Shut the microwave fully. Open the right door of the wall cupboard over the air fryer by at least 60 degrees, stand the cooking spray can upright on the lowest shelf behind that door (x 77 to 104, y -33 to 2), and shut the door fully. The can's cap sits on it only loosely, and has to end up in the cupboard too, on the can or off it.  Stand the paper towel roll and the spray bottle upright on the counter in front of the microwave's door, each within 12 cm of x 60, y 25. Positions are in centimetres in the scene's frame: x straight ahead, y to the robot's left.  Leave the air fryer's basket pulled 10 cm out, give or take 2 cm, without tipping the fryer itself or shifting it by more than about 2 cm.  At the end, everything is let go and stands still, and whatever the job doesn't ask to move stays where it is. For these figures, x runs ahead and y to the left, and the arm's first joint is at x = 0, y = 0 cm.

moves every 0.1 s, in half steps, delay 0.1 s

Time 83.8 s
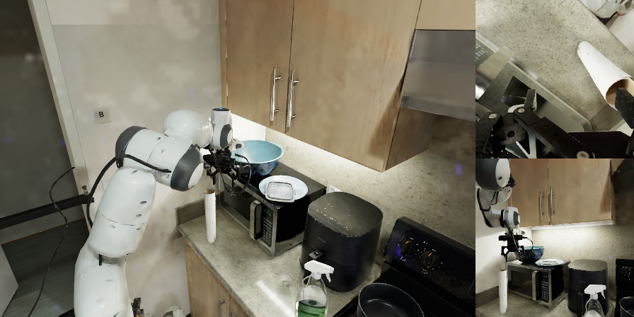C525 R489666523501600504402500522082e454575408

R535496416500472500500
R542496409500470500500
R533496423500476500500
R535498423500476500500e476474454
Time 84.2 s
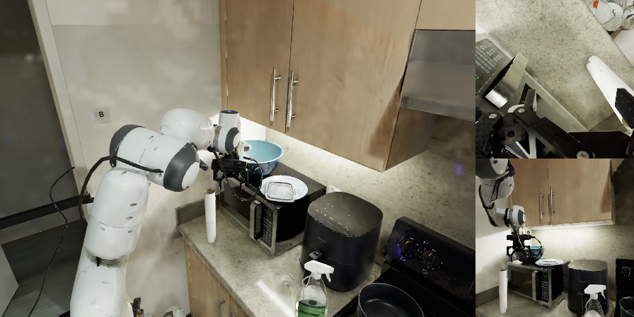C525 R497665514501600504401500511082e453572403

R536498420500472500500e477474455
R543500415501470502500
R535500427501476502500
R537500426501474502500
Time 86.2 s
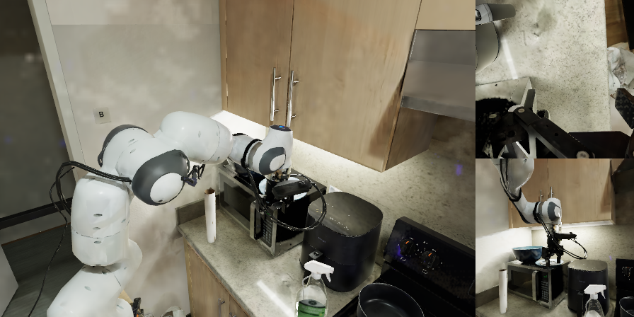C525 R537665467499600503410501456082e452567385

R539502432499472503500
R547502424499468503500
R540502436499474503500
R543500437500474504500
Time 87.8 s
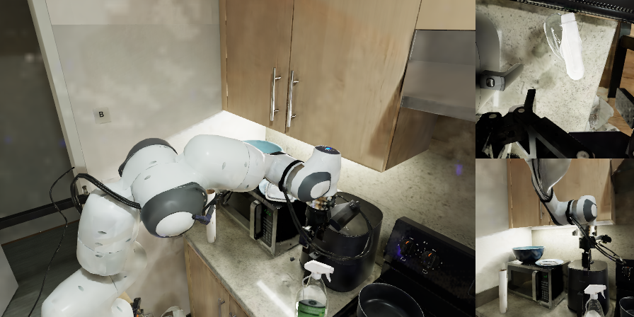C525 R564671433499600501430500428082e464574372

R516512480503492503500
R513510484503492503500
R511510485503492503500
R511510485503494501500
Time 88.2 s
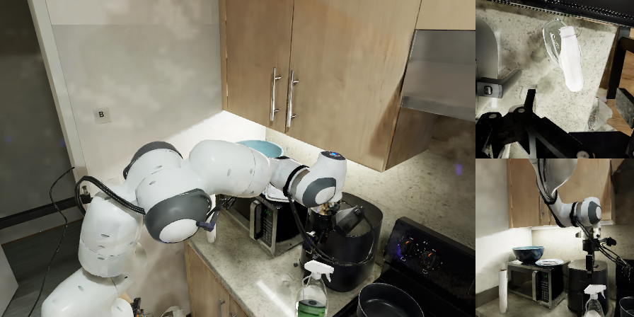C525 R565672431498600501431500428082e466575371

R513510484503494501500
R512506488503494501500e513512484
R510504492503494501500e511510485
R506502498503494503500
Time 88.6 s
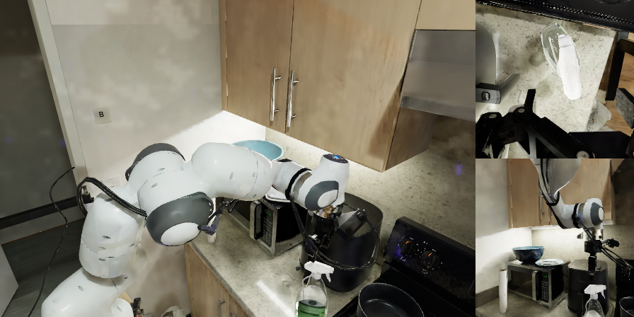C525 R567674429498600500431499428082e467576370

R503500501503494503500
R501498502503494503500
R498496501503494503500
R497496499503496503500
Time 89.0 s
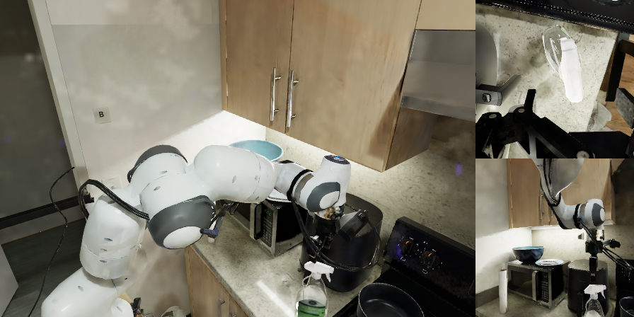C525 R567674430498600501432500427082e468577369

R497498497
R497498497
hold
hold
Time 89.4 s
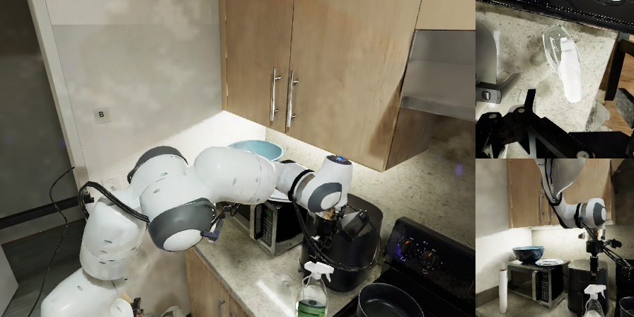C525 R567674429497600502433500426082e469577369

R497500503
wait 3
R496528502
R494556502500504500500
R494584502500506500500
R497596503498508496500
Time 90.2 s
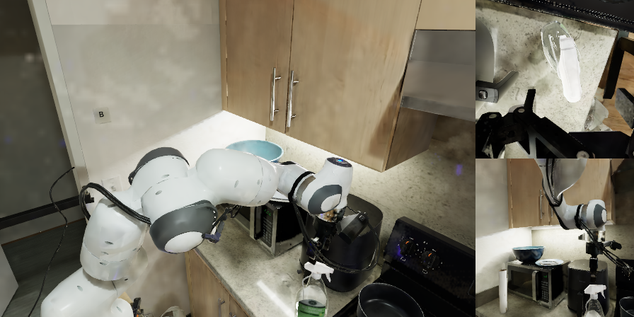C525 R566678429495600503433499426082e470578368

R502580504498508494500
R503560503498508494500
R505542502497506493500
R506530500494506492500
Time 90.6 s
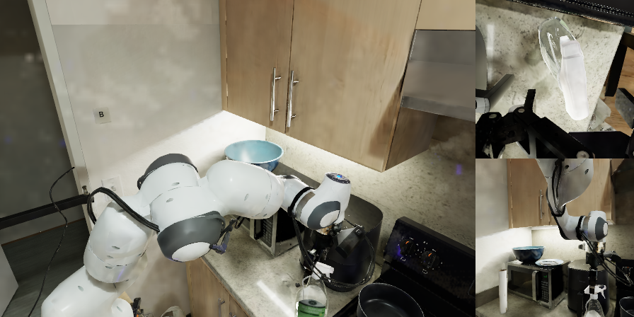C525 R565688430494600504432499427082e473581367

R506526500494504492500
R506522500494504492500e504504500
R506520500497504493500
R506518500497506493500
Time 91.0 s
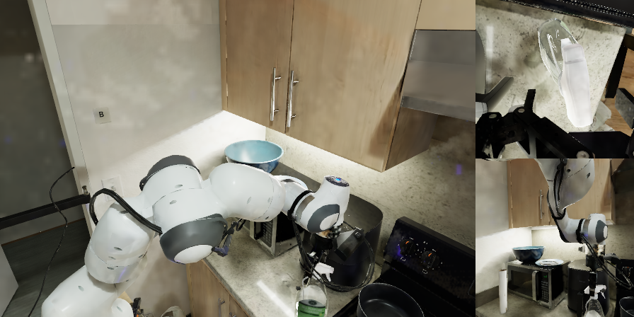C525 R565690429494600503432498427082e474582367

R505514502497506493500
R504510500497504493460
R505508502497504493460
R503508503497504493460
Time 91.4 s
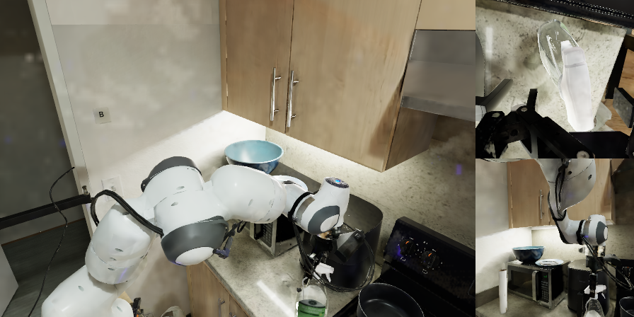C525 R566691429494600503432498427069e475582367

R503508503498504494460
R501508502498504494460
R501506502498502496460
R500502500499502498460
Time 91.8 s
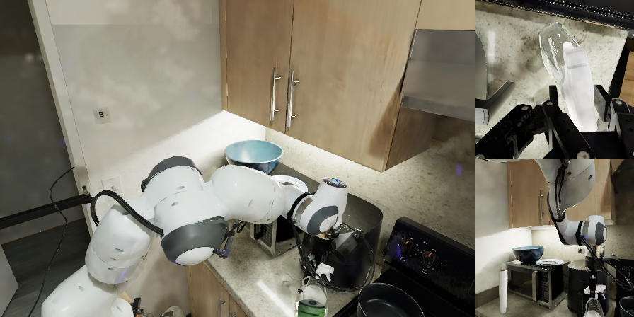C525 R566692430497600502430499428033e475582367

R500500500500500500467
R499500498500500500468
R499500498500500500468
hold
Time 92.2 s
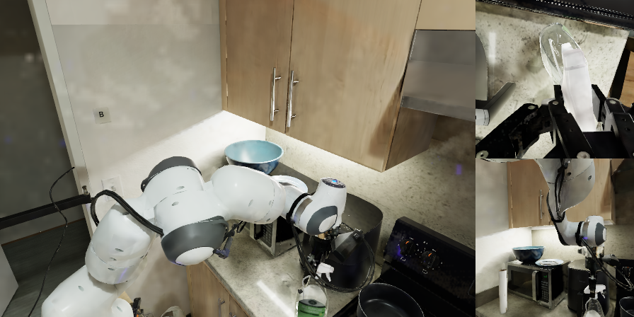C525 R566692430497600502430499428032e474582367

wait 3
R499470498
R499440498
R499440498
R498444496
R498454494
R496462495
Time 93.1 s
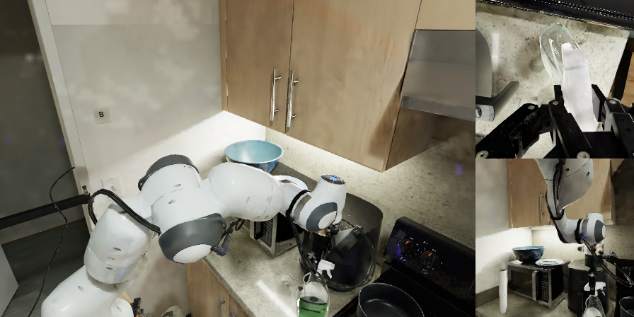C525 R567688430499600502430501429032e473581367

R496468495
R494468496
R498470496
R500476496
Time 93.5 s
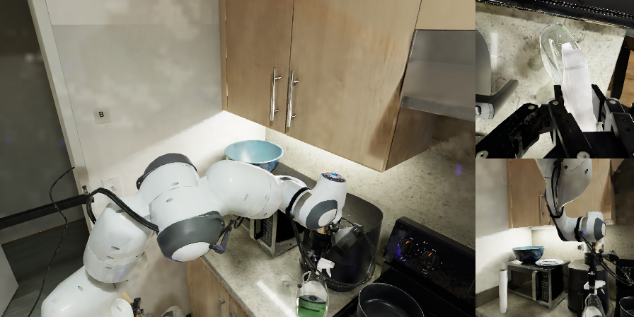C525 R566686430497600502429499429032e472580367

R501486497
hold
R502504499
R500506500
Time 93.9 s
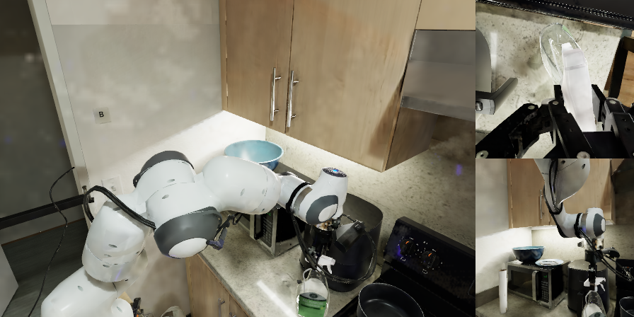C525 R566684429497600501430499428032e471579367

R501506502
R501506502
R501506502
R501506502
R501506502
R501506502
R501504502
R503504501
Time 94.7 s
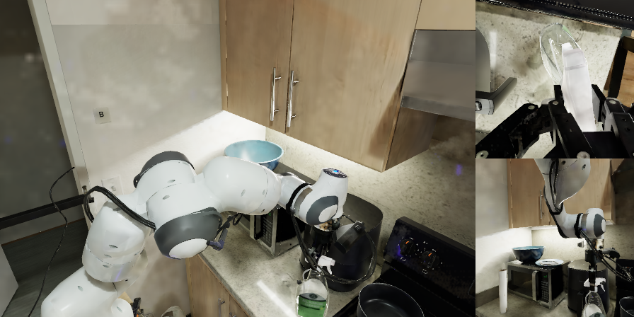C525 R566684429497600502430499428032e471580367

hold
hold
hold
R504498500
R504498500
R504498500
R504498500
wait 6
R480502524499508498490
R460502545499516498490
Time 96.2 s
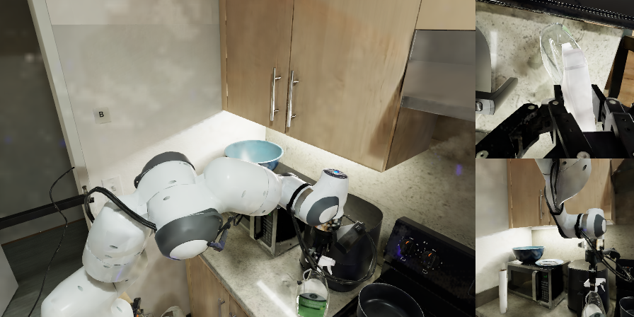C525 R566684430497600502430500428032e472580368

R438502565500524500490
R422500573498530501490
R414496570496534500490
R414492564495534498490
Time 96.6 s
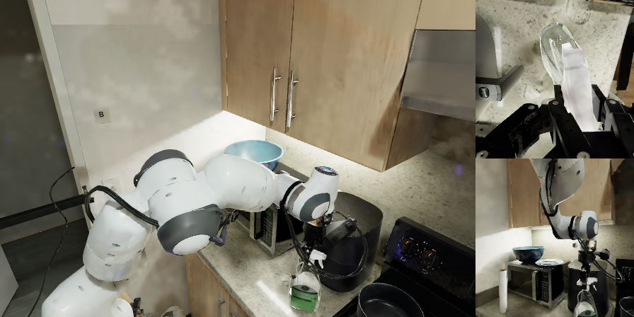C525 R559685441497600505423500436032e471579370

R414492559495534498490e454464530
R415492557495536498490e455466527
R416494554495536498490
R419498555496536500490
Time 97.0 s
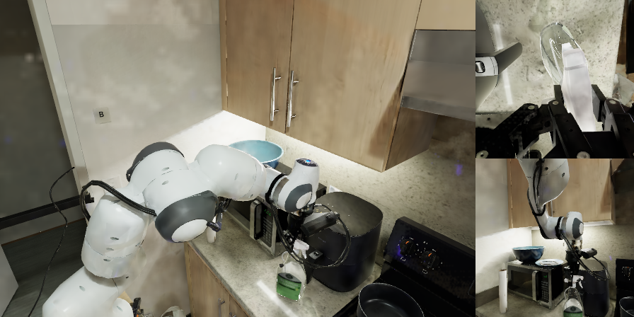C525 R547685454497600505414500449032e467576375

R418498558495536498490
R420496557495536498490
R421496559495536498490
R420494557495536498490
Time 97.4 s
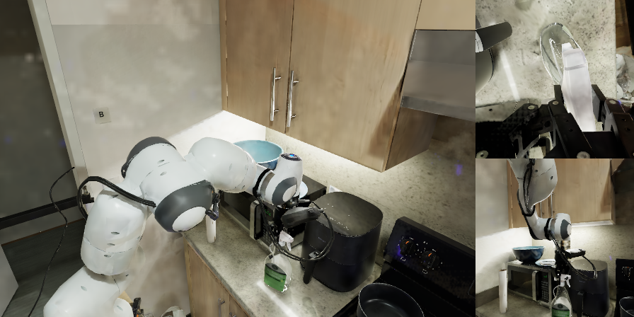C525 R538685464497600505408499461032e465574379

R422494556495534498490
R423496556497534497490
R423496556497536497490
R423496556497536497490e473488524
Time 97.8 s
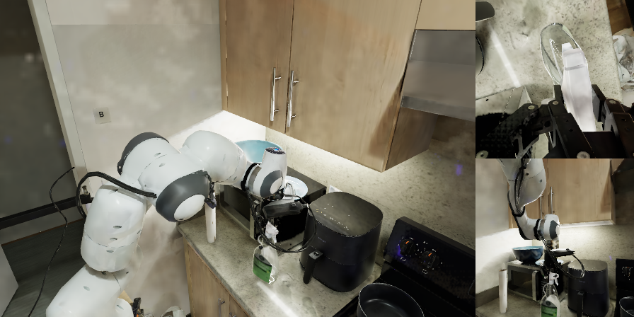C525 R528685475497600505403499474032e462573383

R423496556495536498490e478490524
R426496557494536496490
R430498555494534496490
R432500556494534496490
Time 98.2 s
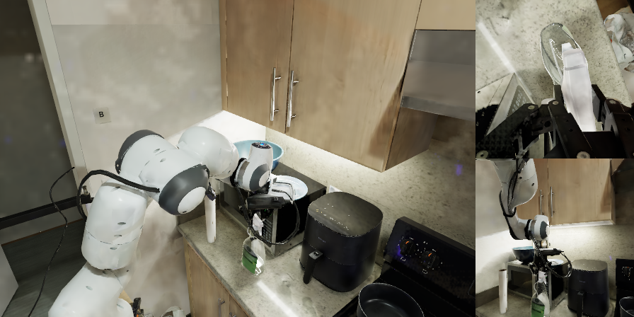C525 R516684485497600505401497489032e461573387

R435500557496534495490
R439498558495534493490
R443498561495534493490
R444496562496534495490
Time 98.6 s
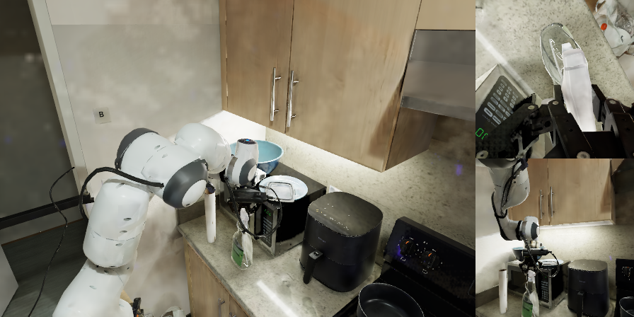C525 R505685495498600505400497504032e460573392

R444496564496534495490
R449498571497534497490
R456500572497534497490e523528540
R464502569496532500490e529532540
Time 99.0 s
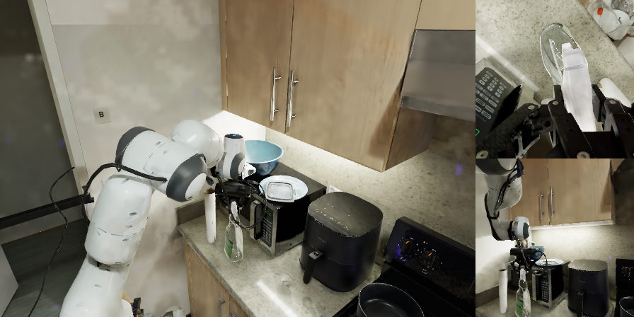C525 R496684507500600505402499518032e459574398

R477504553496526500490
R489518541496522502490
R498526531496518500490
R501530523496516500490
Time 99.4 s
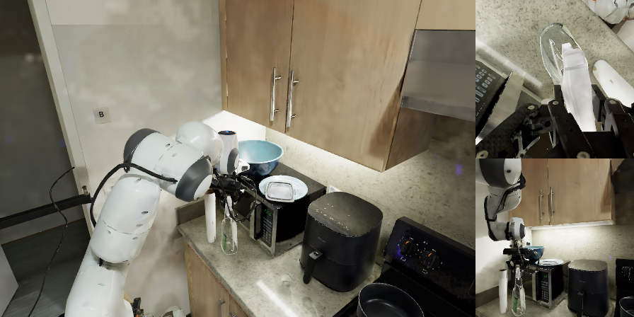C525 R492685515501600506404499528032e462578403

R501528519496514500490
R501524517496512500490
R501516513496510500490
R501514508496508500490
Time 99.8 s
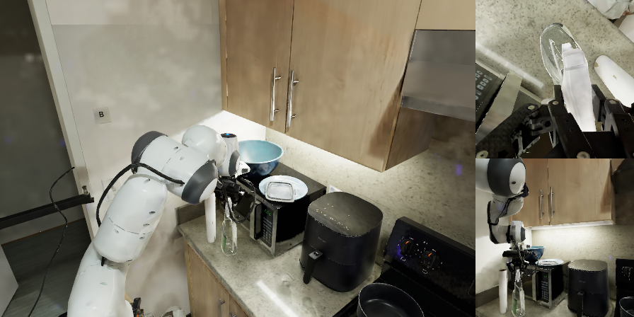C525 R492688517500600506405498531032e464580405

R502516504495508498490
R500518500495506498490
R499516498495506498490
R499514498497506497490
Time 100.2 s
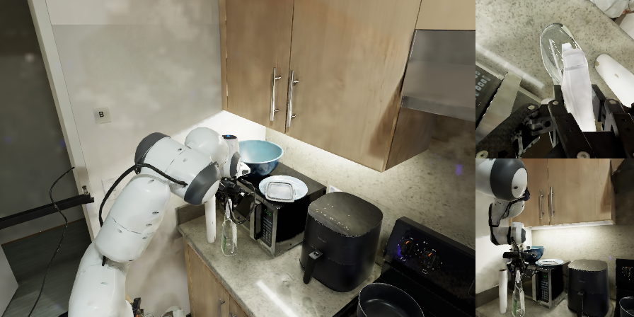C525 R493690518500600505405498531032e465581406

R499512498497506497490
R500508500497506497490
R498506501497506497540
R498504501498506496540
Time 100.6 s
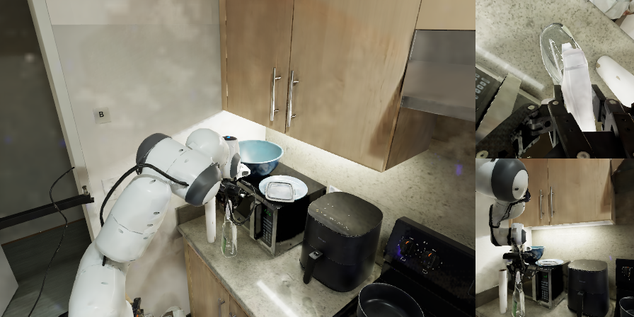C525 R493691518500600505405498532037e466582407

R498504501498506496540
R498508496497504497540
R495510493497504499532
R495510493497502499523
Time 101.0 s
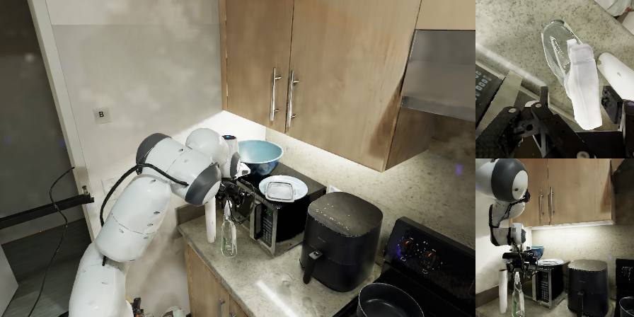C525 R493691519501600505406499533071e465582407

R497510493496502502514
R497510493496500502506
R497508493
R498504494
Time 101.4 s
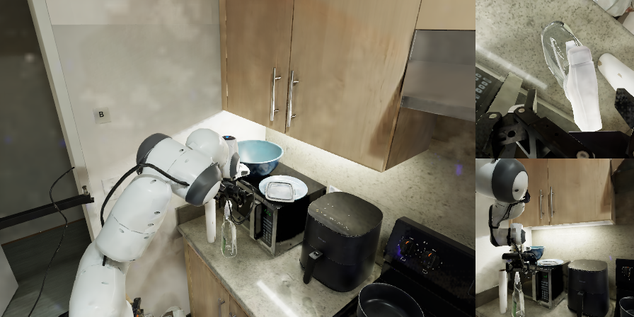C525 R493692518501600504406499534081e466582407

hold
hold
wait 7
R500450500
R500402500
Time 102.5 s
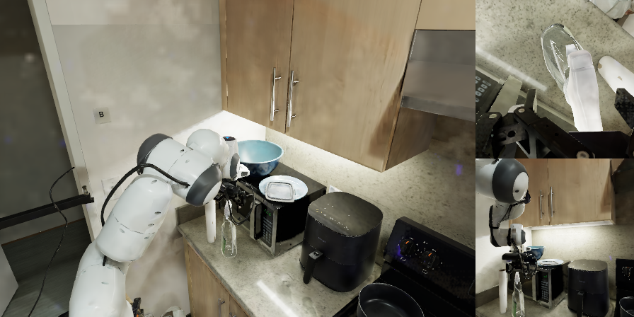C525 R492692518501600503406499534081e465582407

R503358497
R507334491502500499500
R526360470504504498500
R545398453507510497500
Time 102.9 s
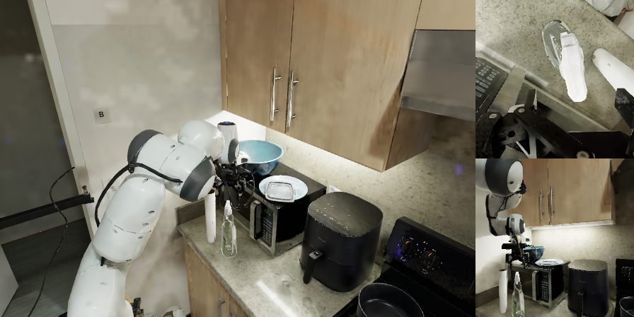C525 R494669518503600504407501536081e460576402

R559434439507512497500e464460445
R566468429507514497500e471466445
R567488427509514496500
R568500429511516495500
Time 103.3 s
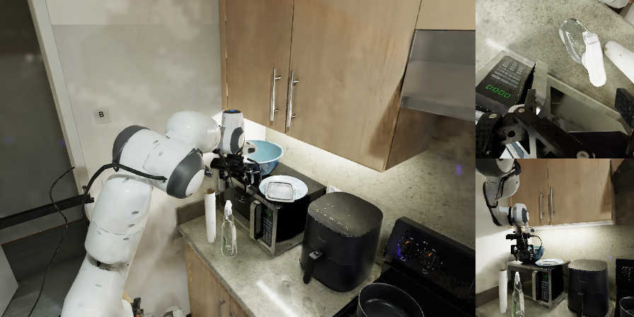C525 R504663510505600506410502543081e456572397

R549502445511512495500
R549500445510512494500
R551496444510512494500
R561494438511514491500
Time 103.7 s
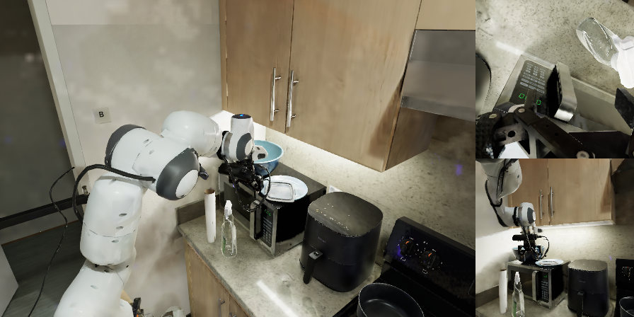C525 R513664502507599510414501550081e454570392

R549494447510512492500
R553496445510512492500
R557496444511514491500
R565496438511516491500
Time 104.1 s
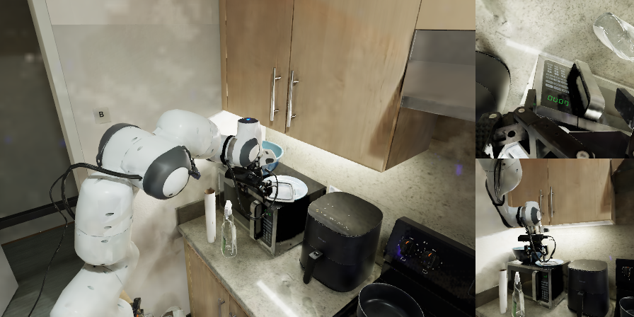C525 R521664494511599513418502557081e450568390

R554496447510512492500e472486484
R556494447510512492496
R559494445511514491500
R568494439513516490500
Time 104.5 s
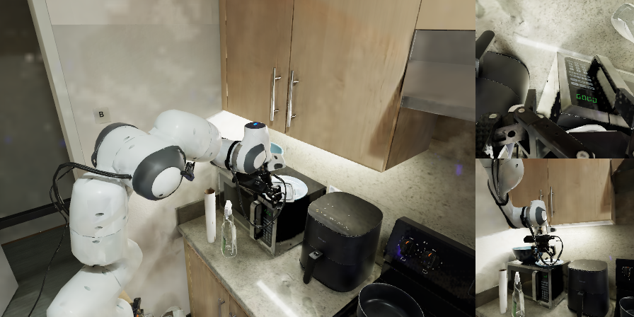C525 R531664486515598515423502564077e449566387

R553496450510512492500
R555496449510512492500
R560496447511514491500
R571496440511516489500
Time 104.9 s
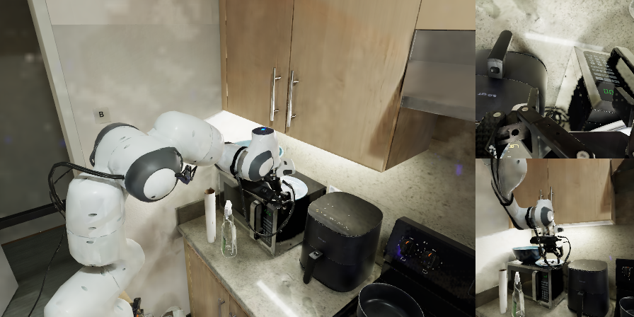C525 R539664479519597518428501570077e448566385

R558496448509512490500
R560506451510512492500
R563514452510512492500
R572524449511514491500
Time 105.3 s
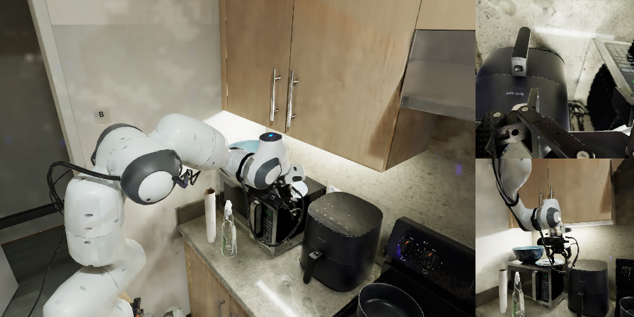C525 R548665471523595519434501575077e449566383

R560522462510510492500
R556540474510510494500e554522469
R555556486509510496500e569532469
R558572489511510495500
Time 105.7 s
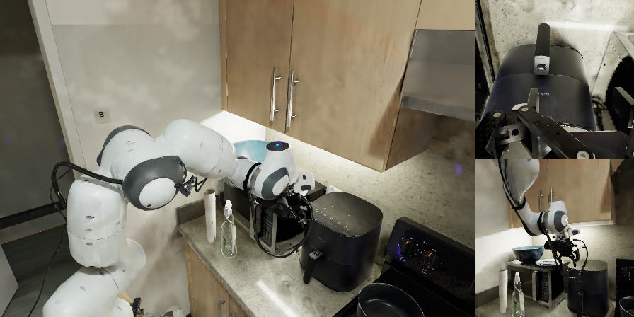C525 R556669464528594519437503578077e454568381

R549560497512506497500
R544568508511504500500
R541572515509504501500
R543576521508504499500
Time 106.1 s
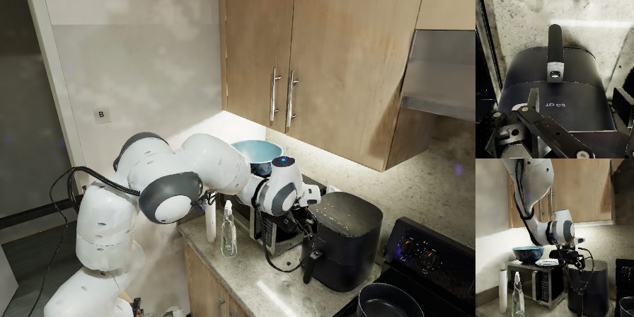C525 R562680461529594519439502579077e462572379

R540564523508502499500
R537560521508502499500
R536552520508502499500
R534546519508502499500
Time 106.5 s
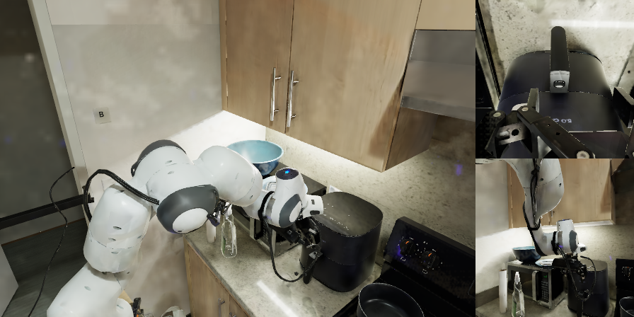C525 R565690462528594520439502579077e469577379

R531540517506502500500
R528534516506502500500
R526526515506502498500
R523522514507502497500
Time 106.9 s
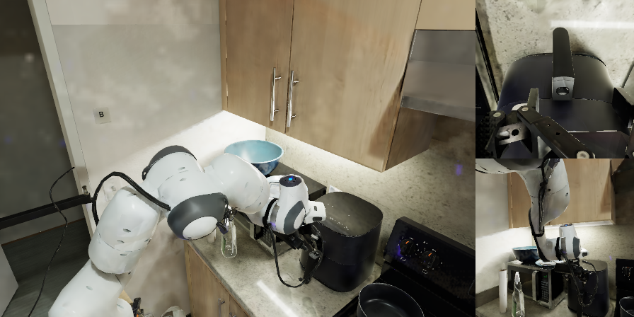C525 R567695463528594520439501579077e474581380

R521522513506502498500
R521522513506502498500
R521522513506504498500
R519516514506504498500
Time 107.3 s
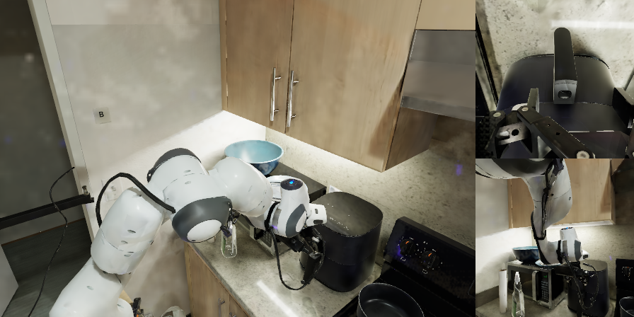C525 R568698463528594520439501579077e475583380

R516512513506502498500e519520494
R515506511506502498500e516516491
R515504509508502499500
R513502510508502499500
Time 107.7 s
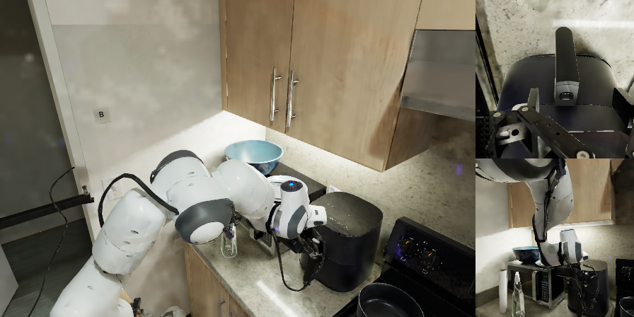C525 R569699463529594520439502579077e477584380

R511500511506502500500
R508500508506502500500
R505502507
R503502503
